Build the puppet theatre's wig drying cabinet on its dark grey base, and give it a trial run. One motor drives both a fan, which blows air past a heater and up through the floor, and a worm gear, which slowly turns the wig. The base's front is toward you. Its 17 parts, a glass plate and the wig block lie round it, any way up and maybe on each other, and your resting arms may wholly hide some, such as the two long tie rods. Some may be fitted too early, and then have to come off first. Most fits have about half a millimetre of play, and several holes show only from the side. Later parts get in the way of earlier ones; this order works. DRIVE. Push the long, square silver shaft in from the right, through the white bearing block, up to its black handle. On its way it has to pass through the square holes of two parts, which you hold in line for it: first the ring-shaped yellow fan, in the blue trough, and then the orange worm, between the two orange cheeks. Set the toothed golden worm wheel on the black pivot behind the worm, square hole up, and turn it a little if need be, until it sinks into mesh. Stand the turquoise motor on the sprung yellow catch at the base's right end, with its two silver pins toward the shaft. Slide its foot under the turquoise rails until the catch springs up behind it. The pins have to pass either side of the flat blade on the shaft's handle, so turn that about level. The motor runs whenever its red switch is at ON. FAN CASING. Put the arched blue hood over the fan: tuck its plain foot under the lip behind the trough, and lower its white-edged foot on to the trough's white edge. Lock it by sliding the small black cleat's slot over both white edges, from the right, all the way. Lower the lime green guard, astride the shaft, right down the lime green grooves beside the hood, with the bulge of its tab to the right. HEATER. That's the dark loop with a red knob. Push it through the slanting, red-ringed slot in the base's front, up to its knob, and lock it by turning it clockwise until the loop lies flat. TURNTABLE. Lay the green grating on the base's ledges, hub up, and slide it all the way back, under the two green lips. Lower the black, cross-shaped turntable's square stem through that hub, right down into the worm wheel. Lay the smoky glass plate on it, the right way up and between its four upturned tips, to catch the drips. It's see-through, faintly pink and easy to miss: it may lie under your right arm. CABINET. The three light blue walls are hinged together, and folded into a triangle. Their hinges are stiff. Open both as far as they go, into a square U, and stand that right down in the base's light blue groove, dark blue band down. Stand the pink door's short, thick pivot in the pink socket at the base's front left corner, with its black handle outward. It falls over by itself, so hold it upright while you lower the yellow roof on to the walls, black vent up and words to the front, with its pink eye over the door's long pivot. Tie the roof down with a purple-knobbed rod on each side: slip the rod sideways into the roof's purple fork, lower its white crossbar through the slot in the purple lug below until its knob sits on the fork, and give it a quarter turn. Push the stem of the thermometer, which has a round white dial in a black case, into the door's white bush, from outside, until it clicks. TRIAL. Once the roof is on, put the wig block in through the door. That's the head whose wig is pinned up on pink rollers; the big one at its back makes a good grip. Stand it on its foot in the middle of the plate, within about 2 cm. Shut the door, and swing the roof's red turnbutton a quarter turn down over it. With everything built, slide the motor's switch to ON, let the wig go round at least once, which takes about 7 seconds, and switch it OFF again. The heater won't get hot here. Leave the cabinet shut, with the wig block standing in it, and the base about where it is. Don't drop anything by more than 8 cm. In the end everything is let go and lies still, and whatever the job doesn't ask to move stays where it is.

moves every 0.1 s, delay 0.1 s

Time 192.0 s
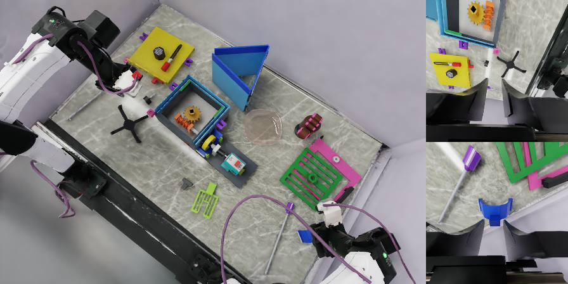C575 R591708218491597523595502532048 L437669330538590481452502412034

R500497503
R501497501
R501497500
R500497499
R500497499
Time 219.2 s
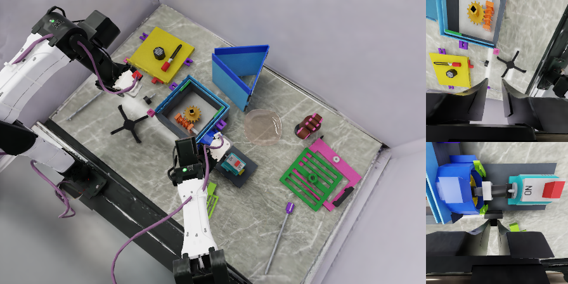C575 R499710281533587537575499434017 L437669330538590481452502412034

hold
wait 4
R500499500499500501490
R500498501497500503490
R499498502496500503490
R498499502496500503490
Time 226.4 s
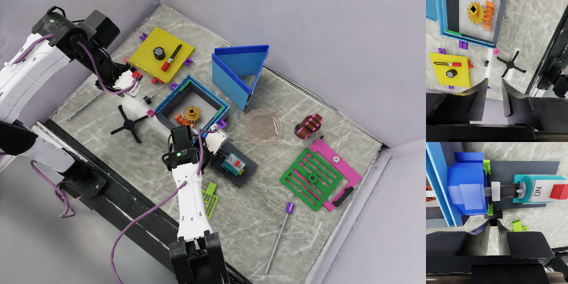C575 R496709283534590527575491434018 L437669330538590481452502412034

R473499528511499508490
R473499528511498508490
R479500523510498508490
R485501518509498507490
R491502513508498506490
R496503508508499506490
R496504508508499506490
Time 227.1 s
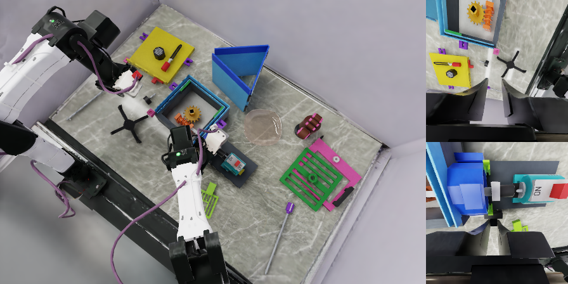C575 R496709283535590527574491434018 L437669330538590481452502412034

R500504505506499505490
R503504502504499504490
R504504501503499504490
R501502503504498505490
R498500505506498506490
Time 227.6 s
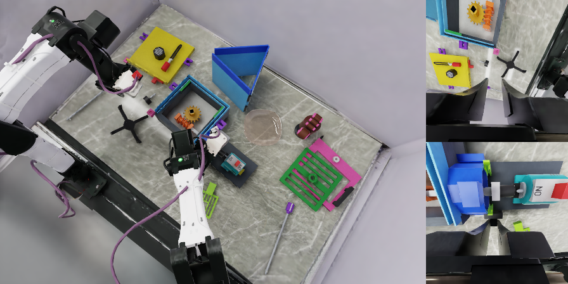C575 R496710283532589532575496434018 L437669330538590481452502412034

R496500507505498506490
R494500509505498505490
R492499511504498504490
R491499512504499504490
R493499512504499504490
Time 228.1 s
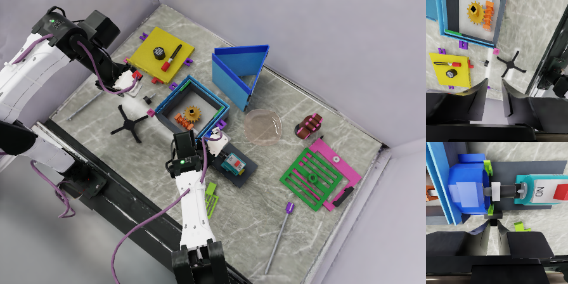C575 R496710284530589534575499434018 L437669330538590481452502412034

R493499512504499504490
R493499512504499504490
R493499512504499504490
R493499511503499503490
R494499511503499503490
R495499511503500503490
R495499510503500503490
R496499509503500502490
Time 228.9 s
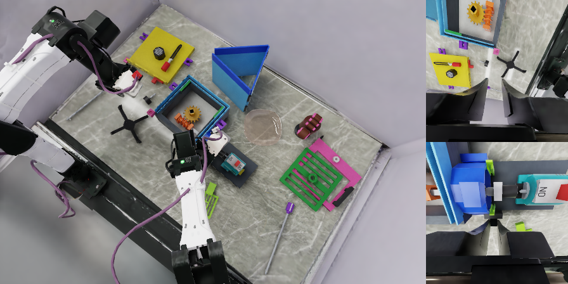C575 R496710284529590534576501434018 L437669330538590481452502412034

R498499507
R500499505
R500499505
R498500507
R495501508
R493501510
R491501511
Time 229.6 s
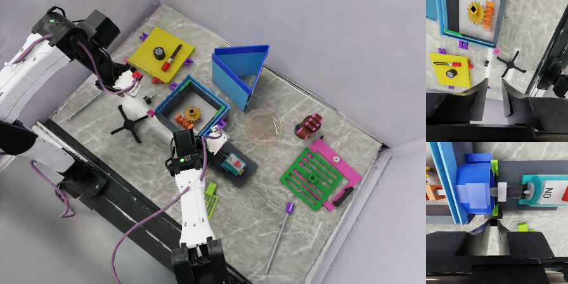C575 R494710285527590534576502435018 L437669330538590481452502412034

R490501513
R489501514503501500490
R489501514504501501490
R489501514505501501490
R489500515505501501490
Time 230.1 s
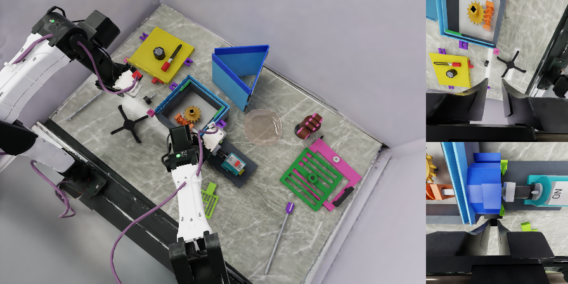C575 R492710287526590533577501436018 L437669330538590481452502412034

R487500516506501501490
R486500517506501502490
R486500518507501502490
R487500517506501502490
R488500516506501502490
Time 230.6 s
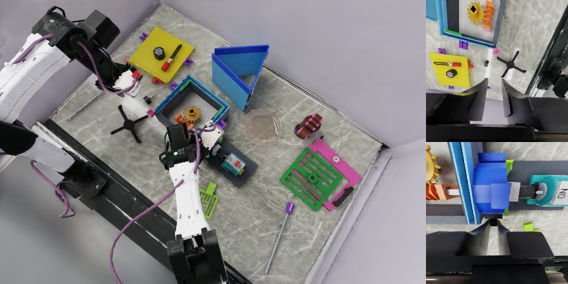C575 R490710289527591533576501435017 L437669330538590481452502412034

R488500516507501502490
R488500516508500503490
R488500516508501503490
R488500516508501503490
R488500516508500503490
R488500516508500503490
R488500516508500503490
R494500508504500501524
R500500500500500500524
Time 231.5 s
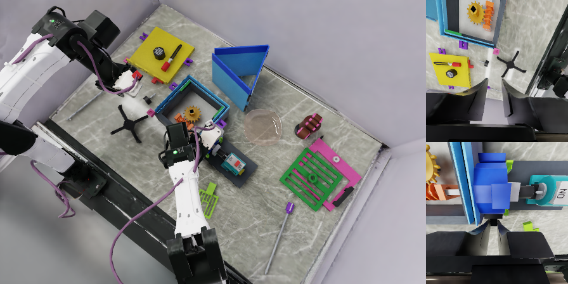C575 R490710289527591532576500435018 L437669330538590481452502412034

R500500499500500500521
R494501503501499503500
R492501504502499503500
R492501504502499503500
R490491500502499503500
R488480496501499503500
R487470493501499503500
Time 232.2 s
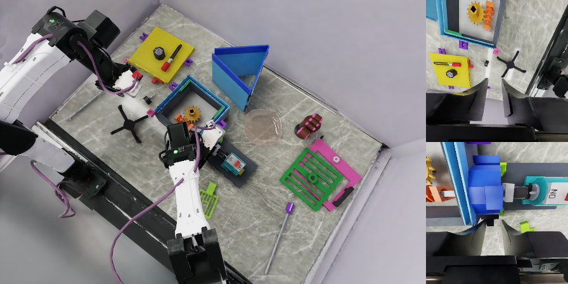C575 R492709288530590530576497435039 L437669330538590481452502412034

R486464489
R486471487
R493485479496499500500
R505506468488501497500
R510518464484501496500
